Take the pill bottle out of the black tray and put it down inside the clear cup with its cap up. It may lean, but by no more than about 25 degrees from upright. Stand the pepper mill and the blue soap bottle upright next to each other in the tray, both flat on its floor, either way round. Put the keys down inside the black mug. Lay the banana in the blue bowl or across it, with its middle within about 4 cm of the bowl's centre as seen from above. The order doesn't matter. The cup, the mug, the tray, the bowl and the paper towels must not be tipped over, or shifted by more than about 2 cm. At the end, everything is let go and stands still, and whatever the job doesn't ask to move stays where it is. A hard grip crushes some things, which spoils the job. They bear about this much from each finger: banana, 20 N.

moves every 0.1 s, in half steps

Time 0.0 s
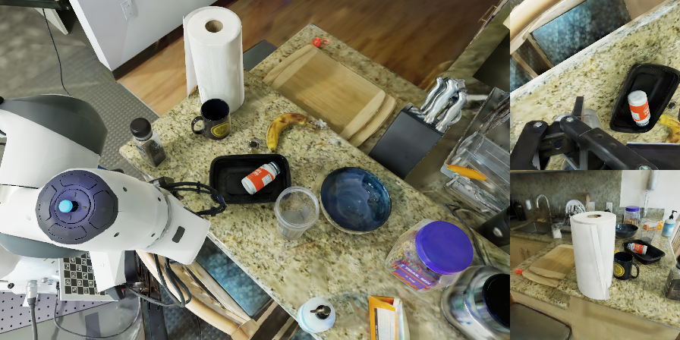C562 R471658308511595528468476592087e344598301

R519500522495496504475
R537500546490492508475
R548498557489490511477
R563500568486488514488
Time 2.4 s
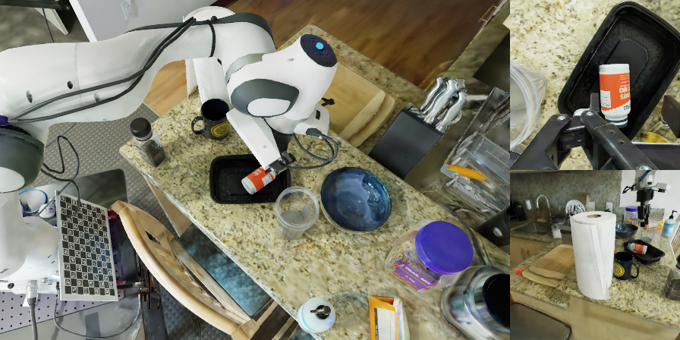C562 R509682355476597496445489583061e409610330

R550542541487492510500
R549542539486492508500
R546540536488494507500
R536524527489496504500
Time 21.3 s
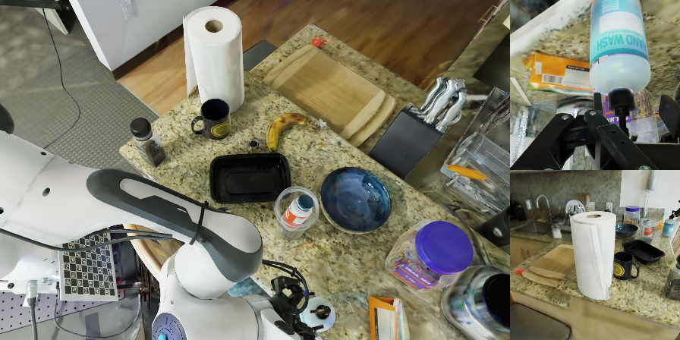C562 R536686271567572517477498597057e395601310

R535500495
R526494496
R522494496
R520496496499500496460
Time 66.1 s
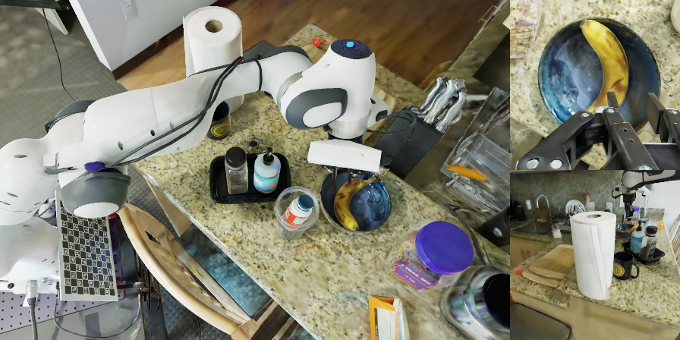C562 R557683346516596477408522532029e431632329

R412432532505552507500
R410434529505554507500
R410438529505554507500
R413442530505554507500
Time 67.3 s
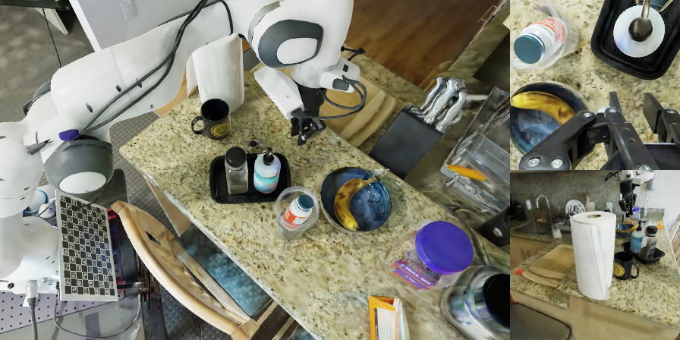C562 R530671366494598480460516590028e424626337

R449550563505554509500
R452560564504554509500
R456568562504554509500
R458570564503552507500
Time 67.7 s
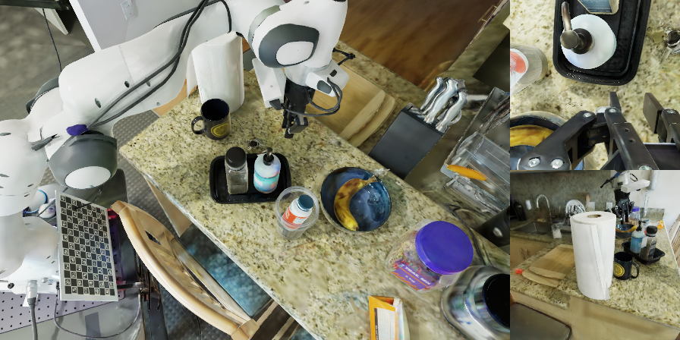C562 R524680376487598485486513598028e424627340

R469554548502538506500
R474550544503534503500
R479544540503532503500
R480542538505530502500
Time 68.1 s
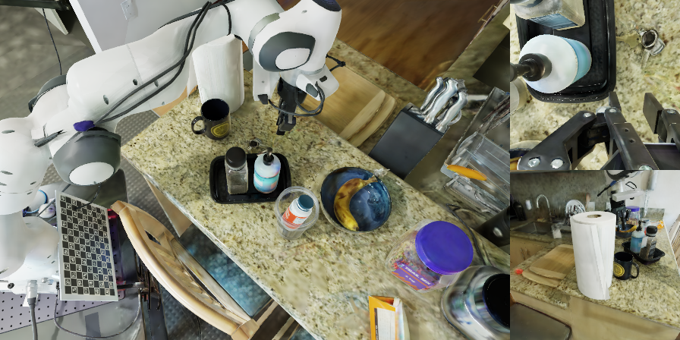C562 R521687383484598488503513599028e424628342

R483540533503526503500
R485530523503518503500
R486524520503514503500
R488522518503512503500
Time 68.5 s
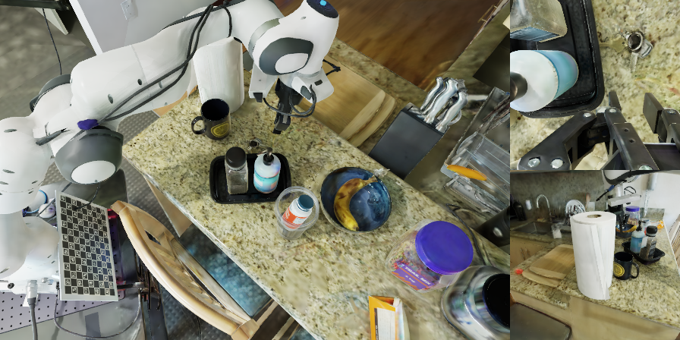C562 R520691386482598490512512598028e424629342

R489520517503512501500
R489520517503512501500
R488520518503512501500
R488520518503512503500
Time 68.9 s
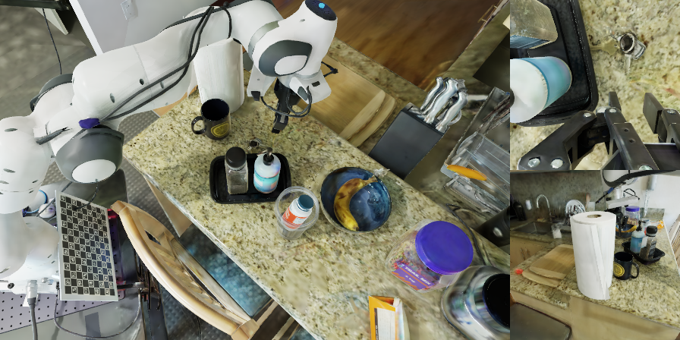C562 R520693388482598491518512598028e424629343

R487518516503510503500
R490514513503508503500
R492510507
R493508505
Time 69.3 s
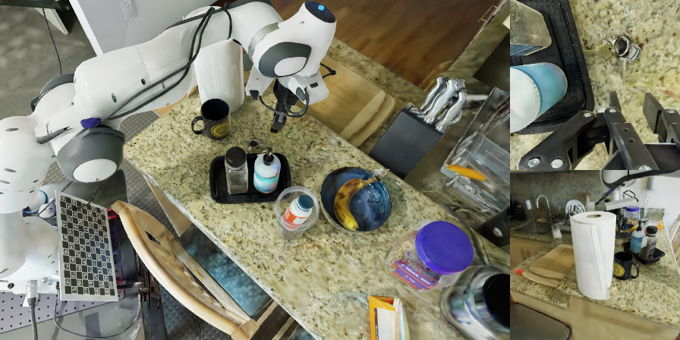C562 R519695390481598492521512597028e424630343

R493506505
R493506505
R493504503
R494502500
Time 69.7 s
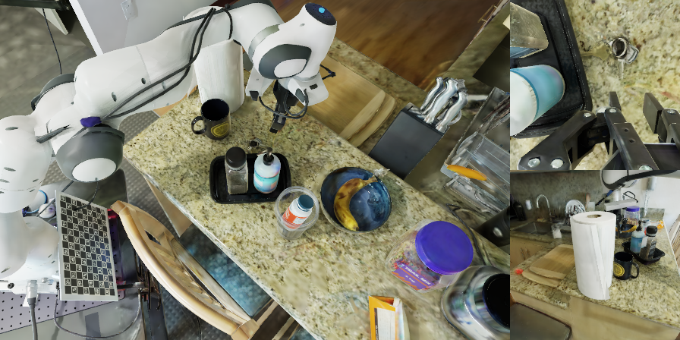C562 R519696390480598493522511597028e424630344

R496498500
R496496500
R497494499
R497494497
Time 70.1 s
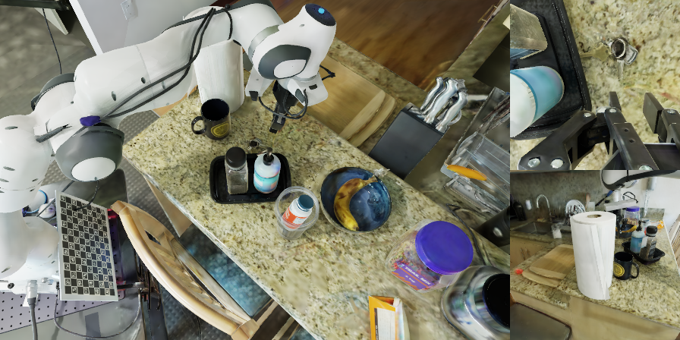C562 R519696390480598494522511597028e424629344

R497496497
hold
hold
hold
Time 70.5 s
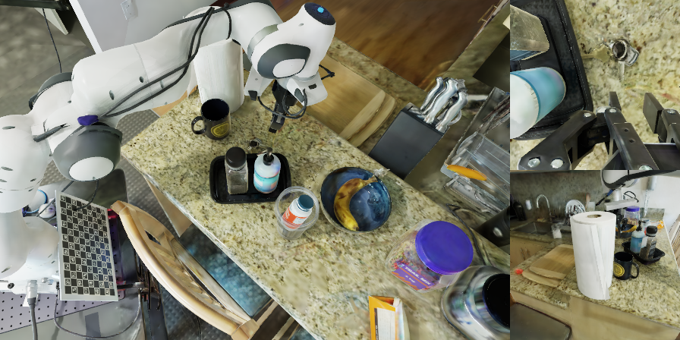C562 R518695390480598493522511597028e424629343

hold
hold
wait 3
R497528499
R493556498
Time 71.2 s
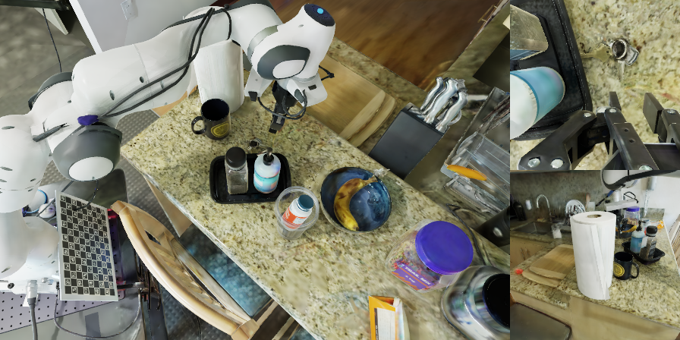C562 R518697390480598494522511597028e423628343

R486582497
R481588495
R478578493
R479558495
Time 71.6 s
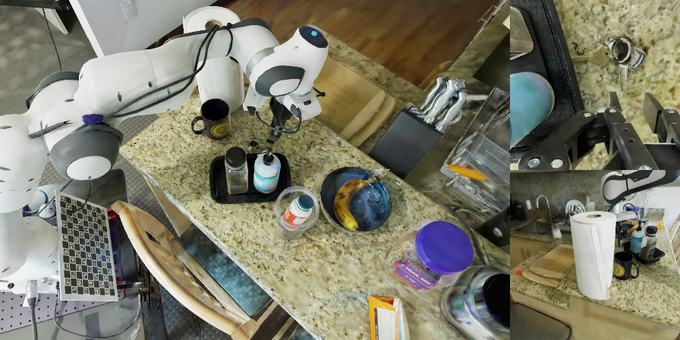C562 R517710390480598493522511597028e423628343

R481542495
R484530498
R486524497
R489520498
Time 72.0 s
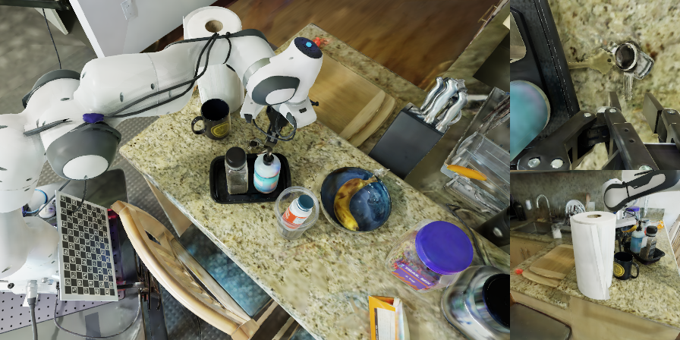C562 R515716389480598493522511597028e422627343

R489518500
R492516501
R494514500
R494512502
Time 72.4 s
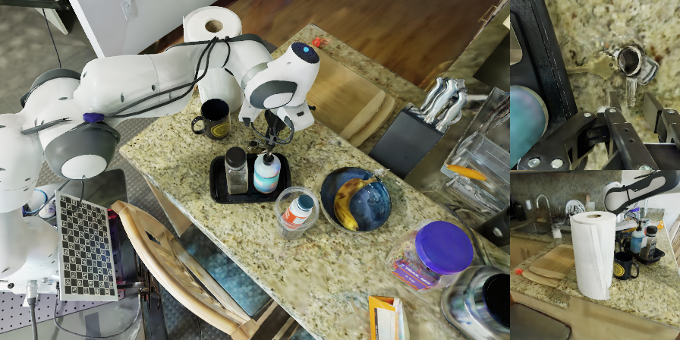C562 R515719389480598493522511597028e422626343

R494512502
R496508501
R496506501
R496506501
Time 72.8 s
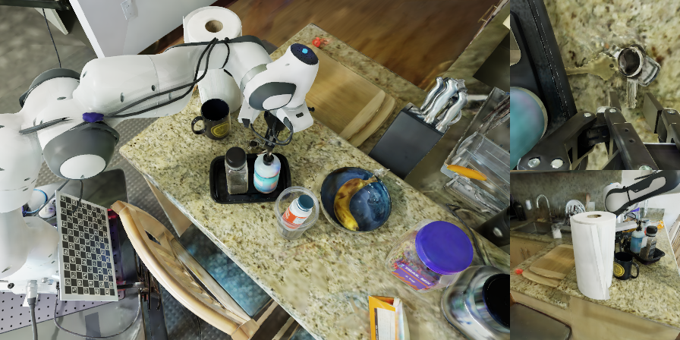C562 R514719389480598494522511597028e421626343

R496506501
R496506501500498500472
R496506501500498500472
R496506501500498500474
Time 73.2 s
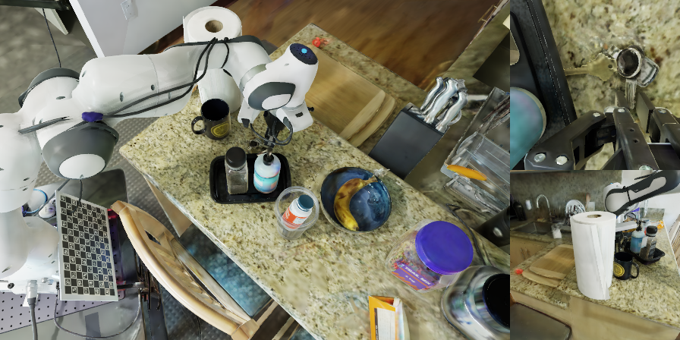C562 R514719389481598494522510597011e421625343

R497506499500498500484
R499506498500498500494
R499504496
R499504496
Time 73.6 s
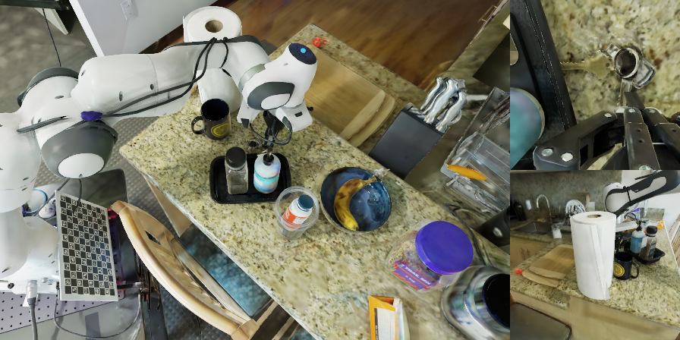C562 R514719389481598494521510597000e421625343

R499504496
R499504498
R499504498
R499504498
R499504498
R499504498
R499504498
R499504498
R499504498
R499504498
R499504498
R499504498
R499504498
R499504498
R499504498
R499504498
R499504498
R499504498
R499496498498502501523
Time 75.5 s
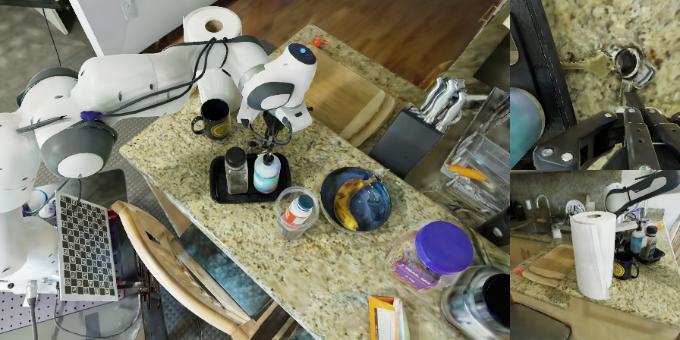C562 R514719389481598494521510597001e420625343

R499486498498502501523
R499488496501506491521
R499488496504510481511
R496488500505512474500
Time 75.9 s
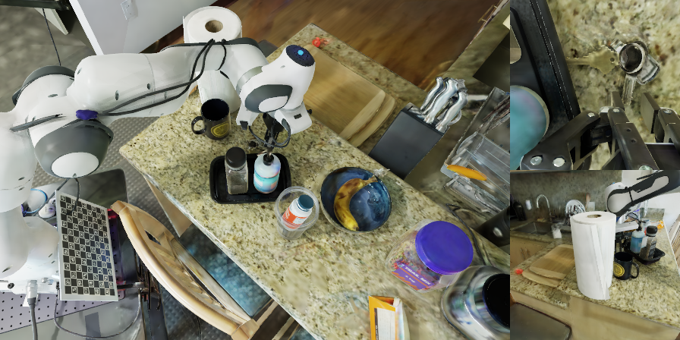C562 R515719388485599495523508597023e419623342

R492488501506514472500
R489488500503512480500
R489486500501508487500
R492492501499506492500
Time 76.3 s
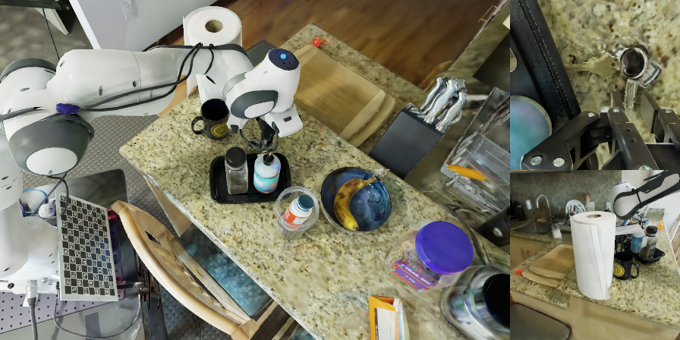C562 R514720387493600498527503596023e414617340

R499496503498504494500
R502498506498504494500
R502502506
R502506506
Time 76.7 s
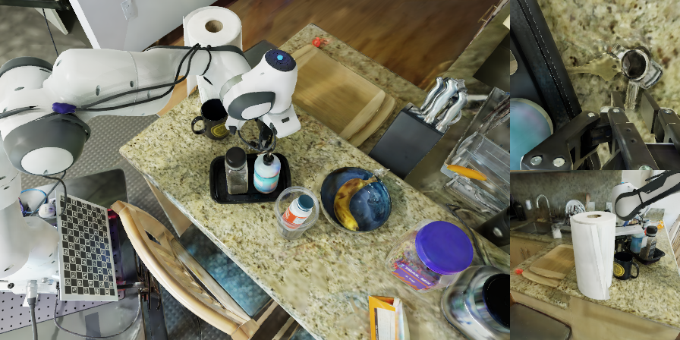C562 R513720387494600499528503596023e413616340

R502506506
R502506506
R502506506
R502506506
R502506506
R502506506
R502506506
R502506506
R502506506
R502506506
R502506506
R502506506
R502506506
R502506506
R502506506
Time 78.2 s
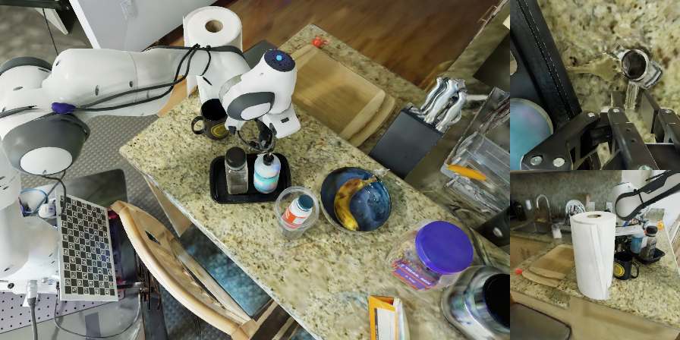C562 R513720387495600499528502596023e413616340

R502506506497504499477
R502506506497504499477
R501506504496504500479
R501504504496502500489
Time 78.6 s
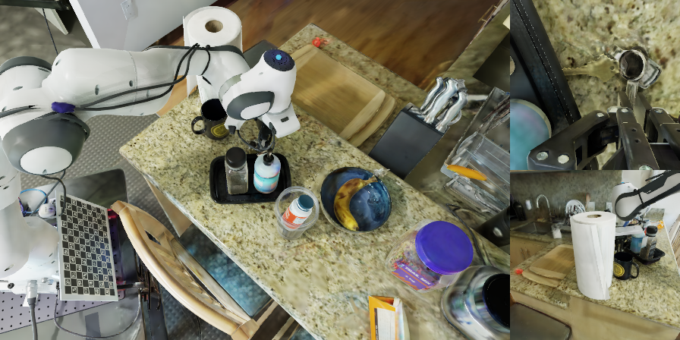C562 R513720388495600499528502596011e412616340

R501504502496502500489
R501504502496502500490
R501504502
R501504502
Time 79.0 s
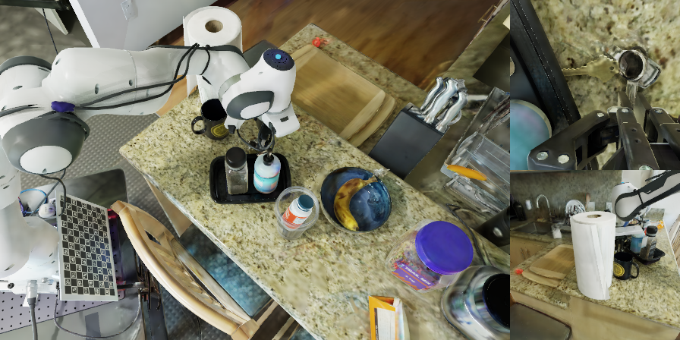C562 R513720388495600499529502596010e412616340

R501504502
R501504502
R503504501
R503504501
R503504501
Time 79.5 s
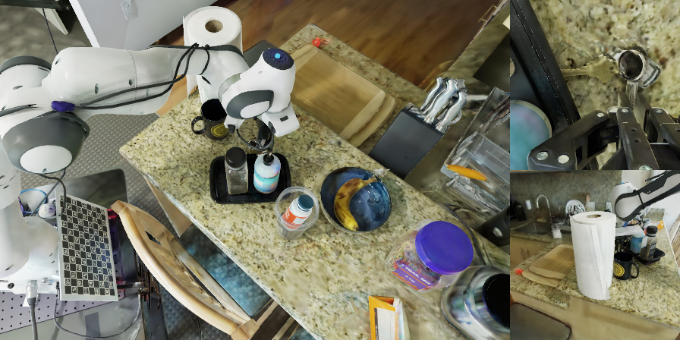C562 R513720388496600498529503596010e412616340

R503504501
R503504501
R503504501
R503504501
R503504501
R503504501
R503504501
R503504501
R503504501
R503504501
R502486521
R500470539
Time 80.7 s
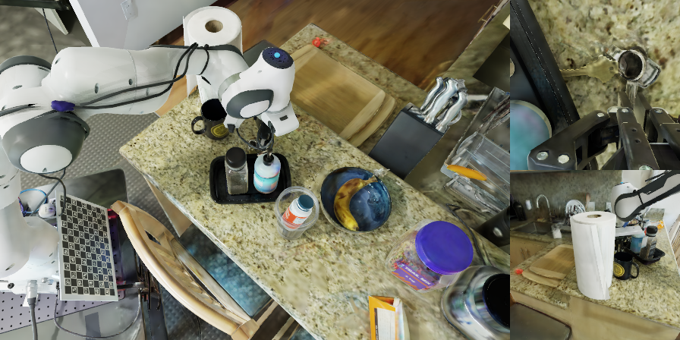C562 R513720388496600498529503596010e412616340

R497428542500500500490
R496388540504498499490
R479360517515494490490
R457346493525492482490
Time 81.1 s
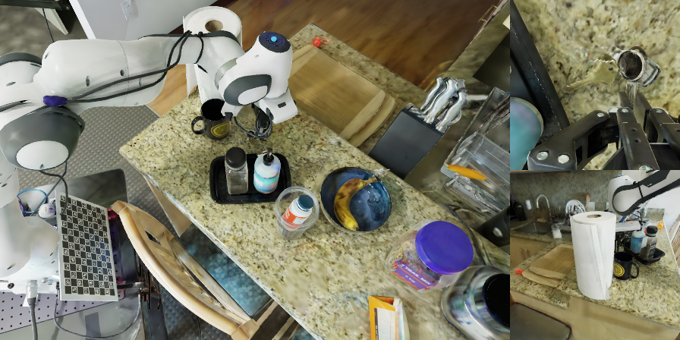C562 R512711393498600499528501596010e408613340

R429350476536486475490
R406360468543484473490
R395374468546482469490
R392384471545480467490
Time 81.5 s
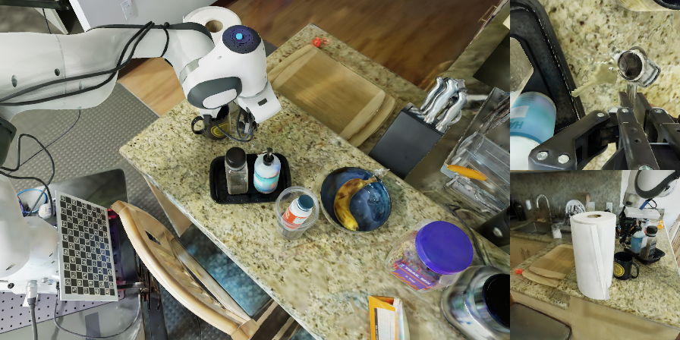C562 R503694390509598517520482596010e391601329

R399394490545480465490
R407400504545480465490
R422408526545482465490
R433414543544482464490
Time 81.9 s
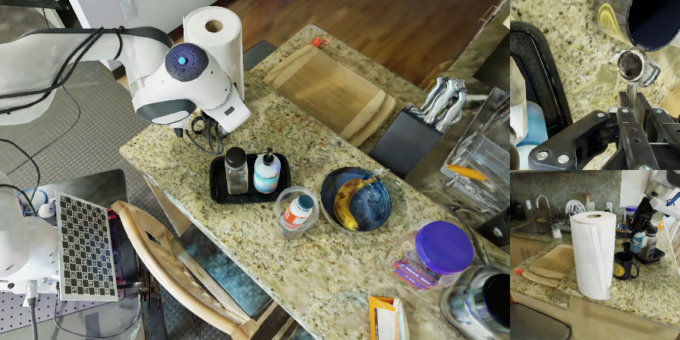C562 R492683390521590538508460591010e373595318

R446422564544482464490
R456428575542482464490
R471440558531486471490
R482444552528488474490
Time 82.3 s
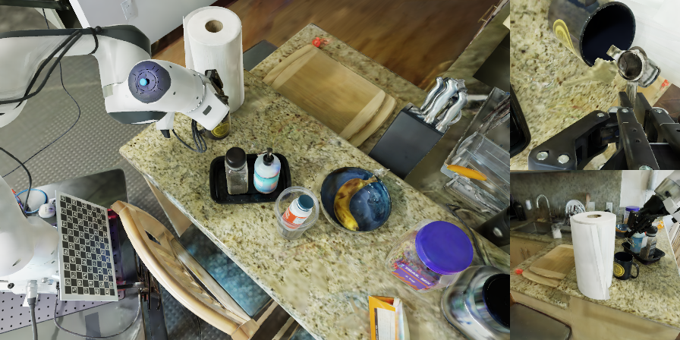C562 R484678400529578555495444582010e366595313

R491446549525490475490
R493444548525490477490
R494446545522490479490
R498450533517492483490
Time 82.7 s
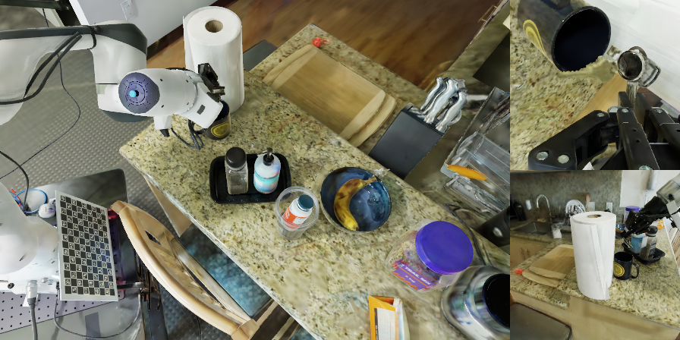C562 R482676406532570564487437576010e365595312

R501460525514494486490
R504466520512496487490
R504472520512498487490
R504476522510498487490
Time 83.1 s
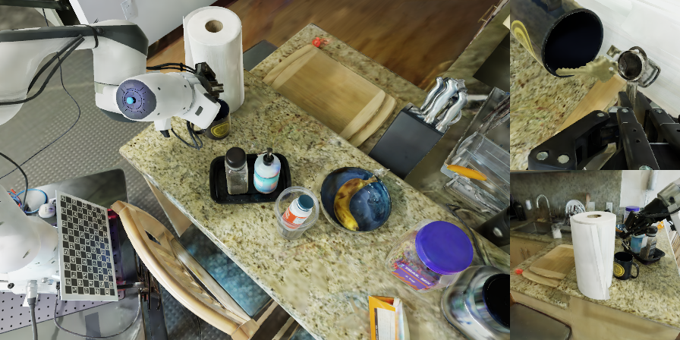C562 R481676408533567567484434573010e366595311

R504480522511496489490
R507480523509496490490
R512478519509498490490
R514474518507498491490
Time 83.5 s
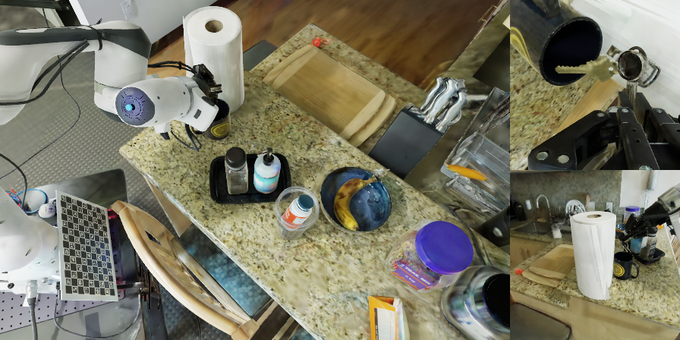C562 R480678409533564569482433572010e367595312

R515470516505500492490
R515466516505500492490
R514464514505500492490
R514464514505500492490
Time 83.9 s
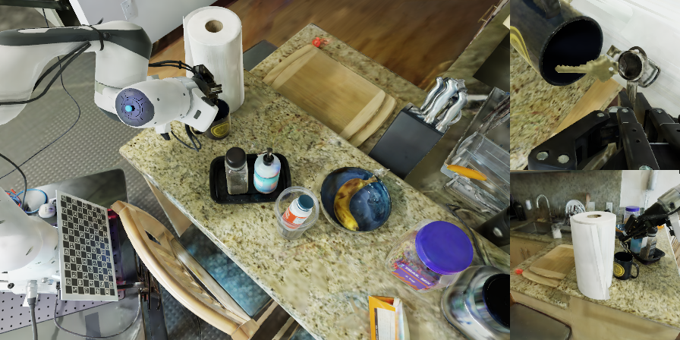C562 R481678409534564569481433571010e367595312

R514466514504500494490
R511472511505500496490
R507482508
R501494504
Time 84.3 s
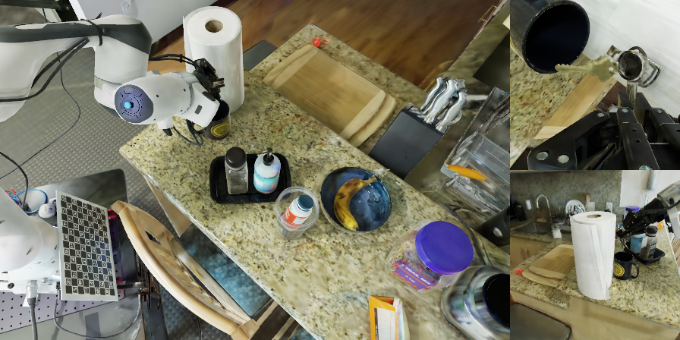C562 R482674411535561571480431570010e367595312

hold
R498504501
R498504501
R498504501
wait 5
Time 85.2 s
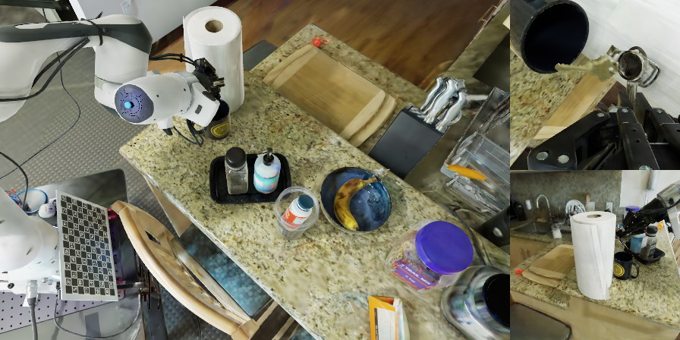C562 R482674411535561571480431570010e367595312

hold
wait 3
R499524498
R501548497
R502568495
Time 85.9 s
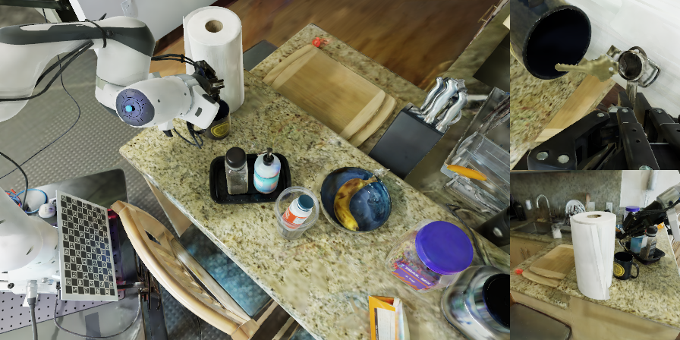C562 R482677411535561571480430569010e368595313

R505572492
R509564490
R510544492
R508532493
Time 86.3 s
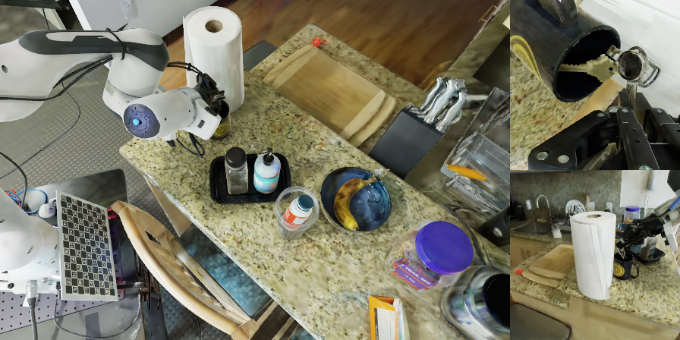C562 R482686410534562571480431570010e372595317

R509522495
R509518495
R509518496
R509518496
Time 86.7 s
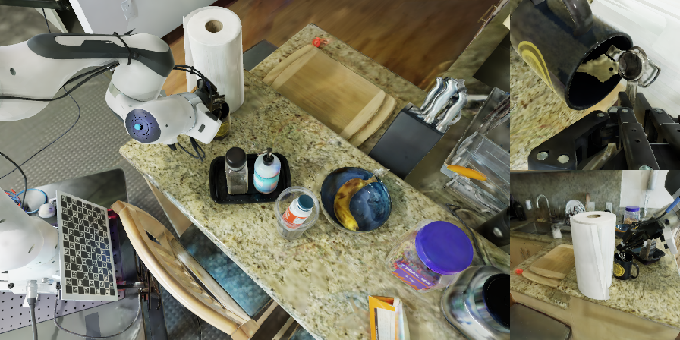C562 R482689410535562571480431570010e373595318

R509518496
R509518496
R510512498
R509506501
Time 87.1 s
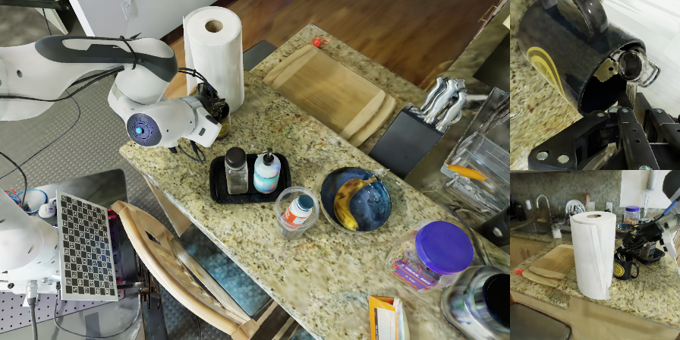C562 R482693409535562570480432570010e374595319

R509500501
R509496501
R509494501
R509494501
R508496503
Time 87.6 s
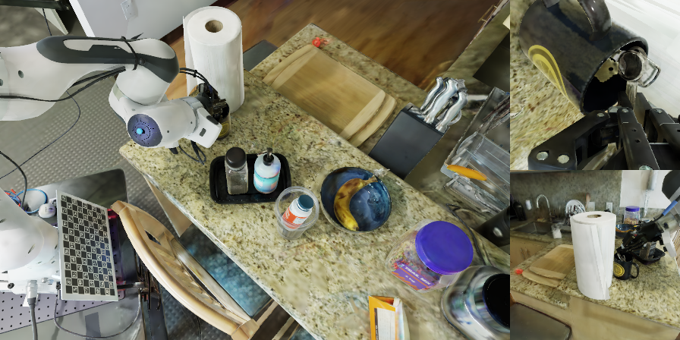C562 R483693409535562570480432570010e374595319

R505498502
R501500504
hold
hold
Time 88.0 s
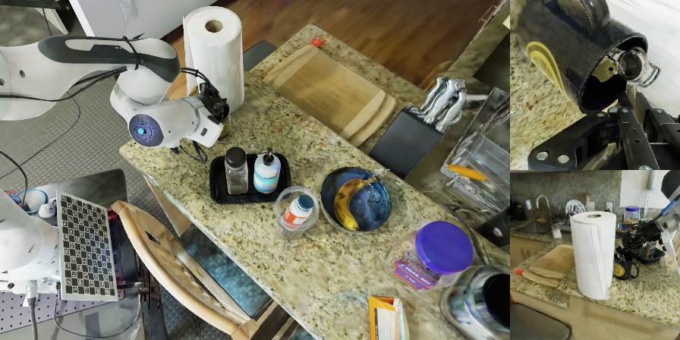C562 R483693409535561571480431570010e375595320

hold
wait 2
R500500500500500500514
R500500500500500500509
R500500500500500500509
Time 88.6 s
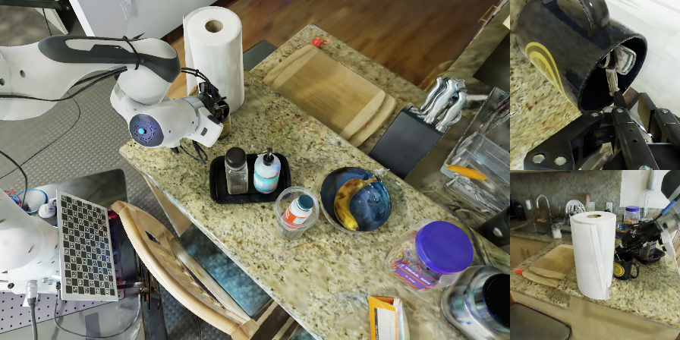C562 R483693409535561571480431570018e375595320

hold
hold
hold
hold
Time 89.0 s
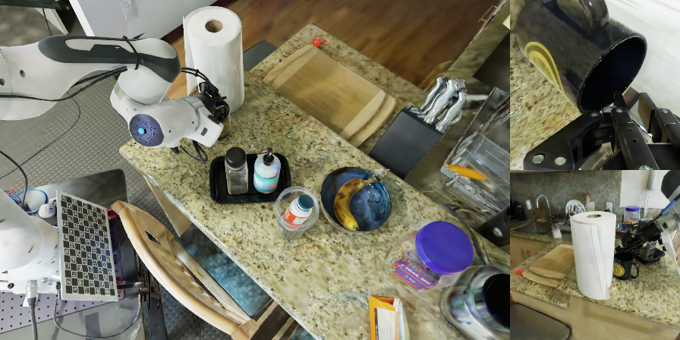C562 R483692409535561571480431570019e374595319

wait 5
R490474480
R480446460
R470408441
R458378426
R455354434503500501540
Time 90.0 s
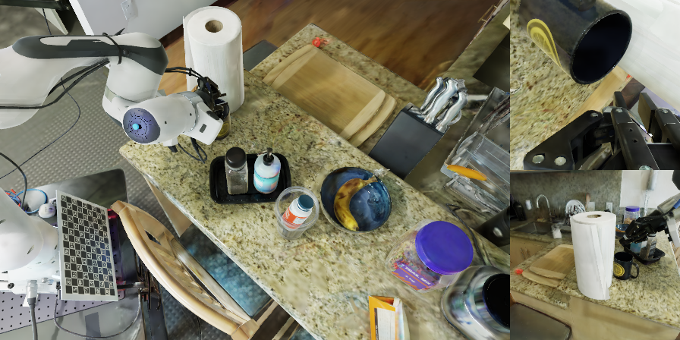C562 R483681404535562570479432571020e368595312

R453344450503500501540
R459358467501500502540
R465378477499502503540
R475428484499502503540
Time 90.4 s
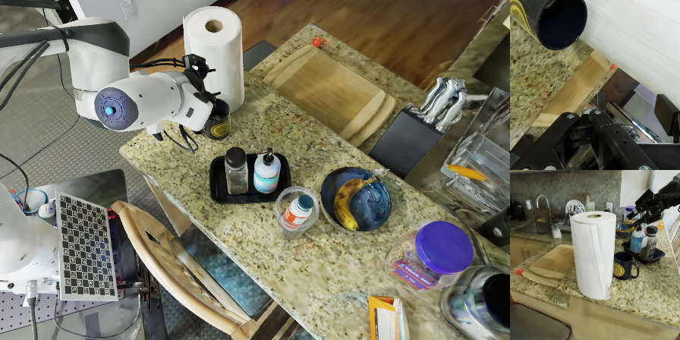C562 R479660400535560572478431569055e356596302

R483464489497504503537
R491492493496502501527
R494502496494502502518
R496504495496502501508
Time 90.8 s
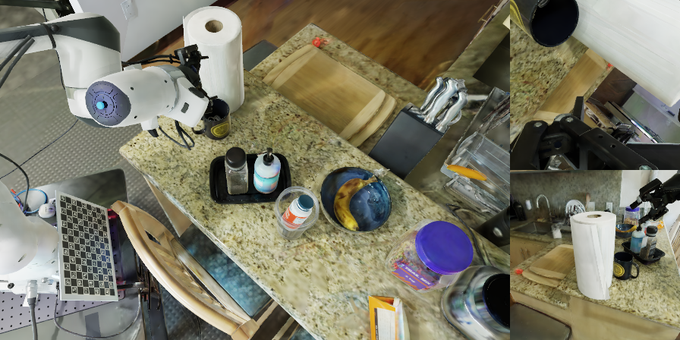C562 R478657399535560572478431569087e354596301

R496504495
R496502495
R496502495
R497502497
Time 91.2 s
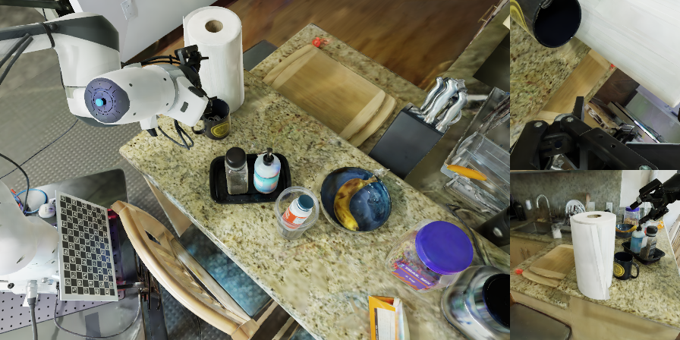C562 R478657399535561571479432570086e353596301

R497500497
R497500497
hold
R497498499
R497496499
